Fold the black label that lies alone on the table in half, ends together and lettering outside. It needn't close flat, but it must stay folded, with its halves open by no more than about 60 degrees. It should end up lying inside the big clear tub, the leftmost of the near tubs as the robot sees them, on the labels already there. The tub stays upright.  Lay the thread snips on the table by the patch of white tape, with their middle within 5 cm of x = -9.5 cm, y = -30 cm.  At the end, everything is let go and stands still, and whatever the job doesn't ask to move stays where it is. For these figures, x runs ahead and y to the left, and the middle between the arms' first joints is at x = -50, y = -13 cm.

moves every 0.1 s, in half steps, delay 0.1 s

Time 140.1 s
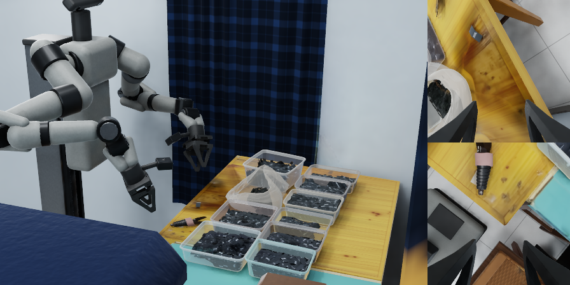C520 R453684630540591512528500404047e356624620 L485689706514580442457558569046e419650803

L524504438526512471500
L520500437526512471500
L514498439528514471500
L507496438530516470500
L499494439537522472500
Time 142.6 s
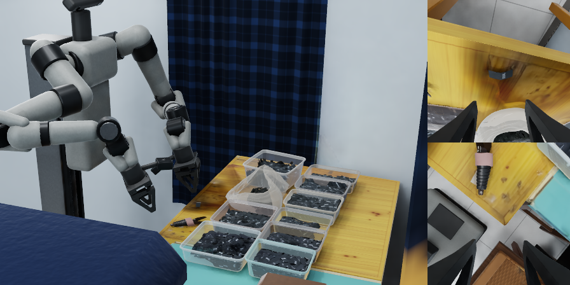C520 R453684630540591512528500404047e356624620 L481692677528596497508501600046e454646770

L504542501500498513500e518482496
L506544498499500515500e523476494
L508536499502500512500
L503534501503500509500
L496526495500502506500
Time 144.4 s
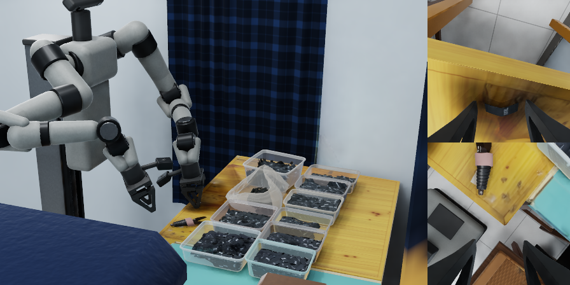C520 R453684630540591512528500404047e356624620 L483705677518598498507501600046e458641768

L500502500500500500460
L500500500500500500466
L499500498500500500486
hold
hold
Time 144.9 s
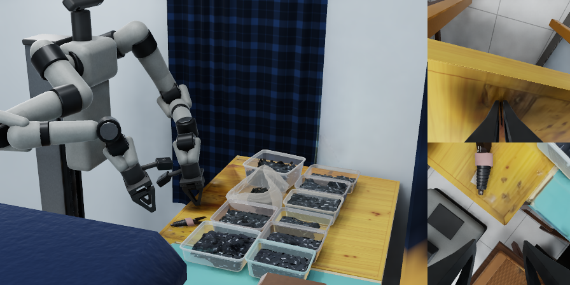C520 R453684630540591512528500404047e356624620 L483705677518598498507501600004e458641768

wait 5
L503482503
L506464504
L519436512498500501496
L534418517e532442529
L568410539494500496496e537422544
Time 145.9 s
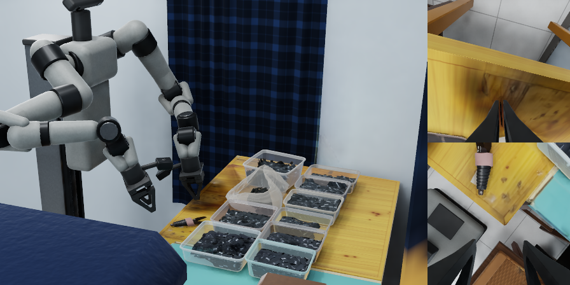C520 R453684630540591512528500404047e356624620 L484696679515599497507502600005e461636771

L585412552492500495496
L597430562492500495496
L599446566492502495496
L599462568490502497496
L606474574490500497496
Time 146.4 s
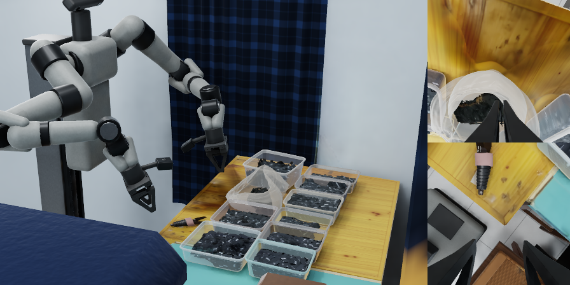C520 R453684630540591512528500404047e356624620 L507681693518598489508510599005e466622781

L606486574490500497496
L602492569491502499496
L601502567491502499496
L605508566490502497496
L591520552490502497496e512522468
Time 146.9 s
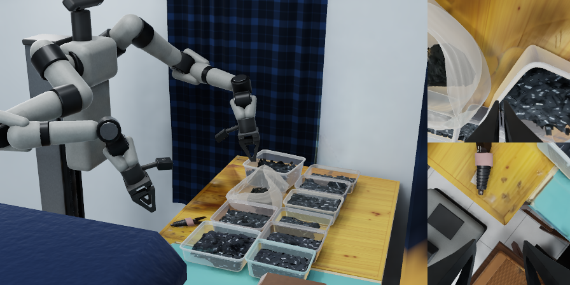C520 R453684630540591512528500404047e356624620 L533682713519597482508517598005e468617783

L577528542490502497496e511528455
L551540524491502499496
L534552517494504502496
L520544503494504502496
L514532497
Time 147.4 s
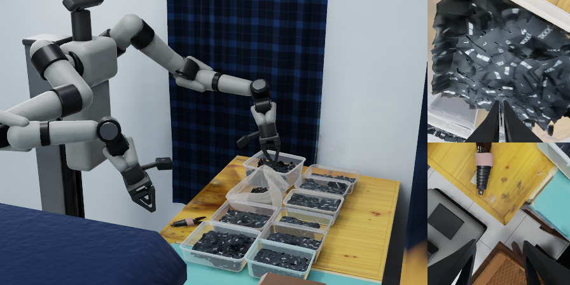C520 R453684630540591512528500404047e356624620 L547693723519596478507521598005e470621774

L509510490
L505502492
L505496496
L504494499
L503492497
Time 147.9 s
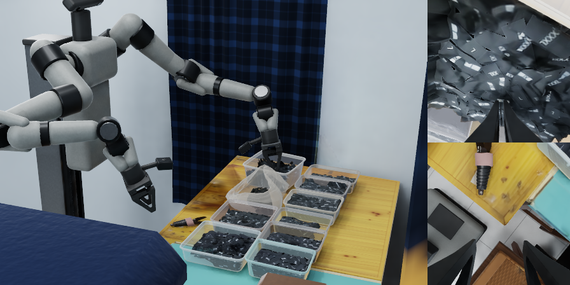C520 R453684630540591512528500404047e356624620 L548695722519595477508522597005e471622770

L503492497
L503492497
L503492497
L501494497
L501496497
hold
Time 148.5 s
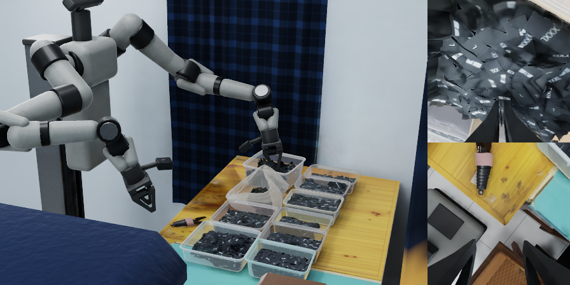C520 R453684630540591512528500404047e356624620 L549695722520595476509522597005e471622770

hold
hold
L500500500500500500518
L500500500500500500518
L500500500500500500515
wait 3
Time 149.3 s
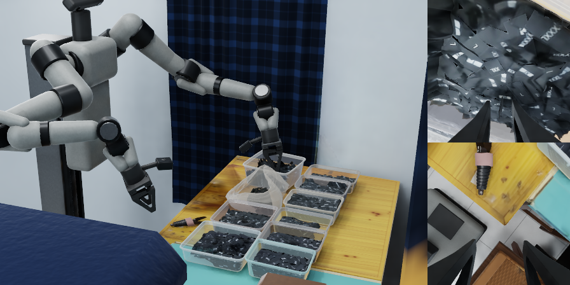C520 R453684630540591512528500404047e356624620 L549694721519595476509523597021e471622770

hold
L499498492
L499498481
L495488468
L494478462
L491454480
L487442505
L488440532
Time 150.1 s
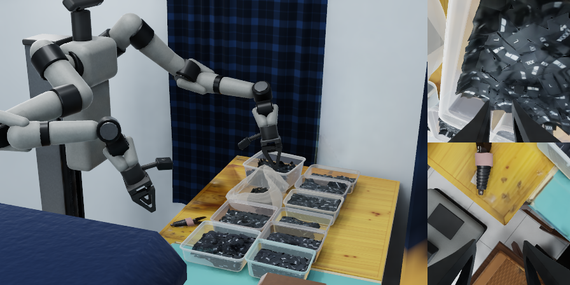C520 R453684630540591512528500404047e356624620 L546685714519595474511525596021e471621772

L491450550
L490466542e488492543
L493476526e489500529
L491494512
L491504505
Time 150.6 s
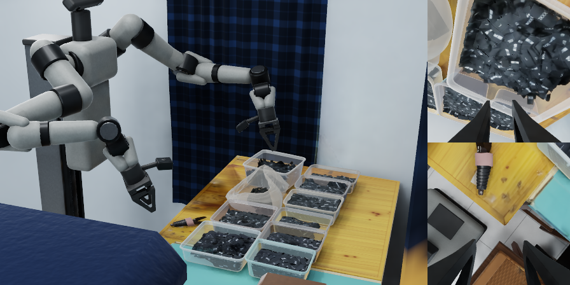C520 R453684630540591512528500404047e356624620 L545675721521595475509523597021e469618780

L494508507
L495506504
L495506504
L495506504
L497504503
hold
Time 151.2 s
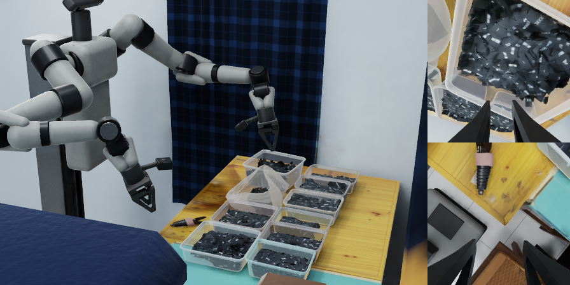C520 R453684630540591512528500404047e356624620 L545676722520595476509523597021e469618781

hold
hold
hold
hold
hold
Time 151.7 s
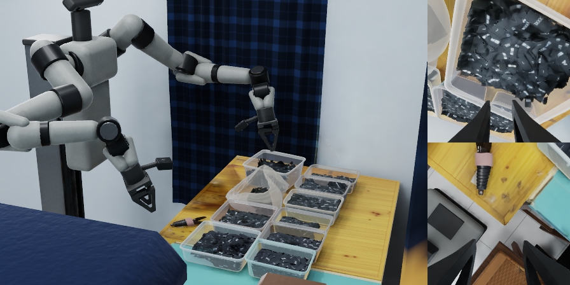C520 R453684630540591512528500404047e356624620 L545676722520595476509523597021e469618781

hold
hold
hold
hold
hold
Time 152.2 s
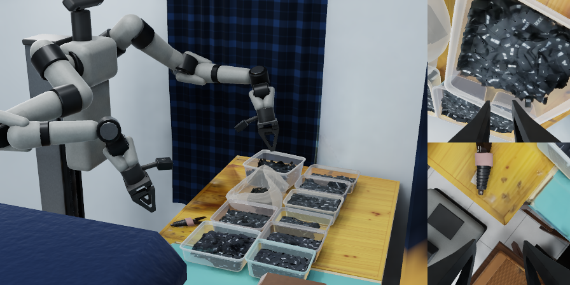C520 R453684630540591512528500404047e356624620 L545676722520595476509523597021e469618781

hold
hold
hold
hold
hold
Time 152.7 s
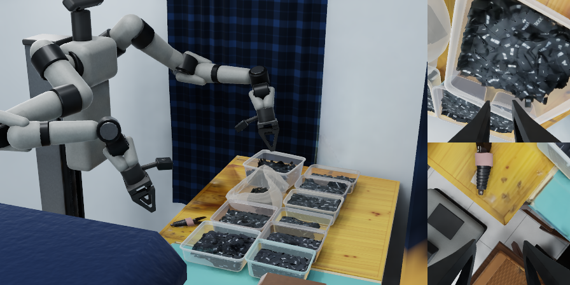C520 R453684630540591512528500404047e356624620 L545676722520595476509523597021e469618781

done
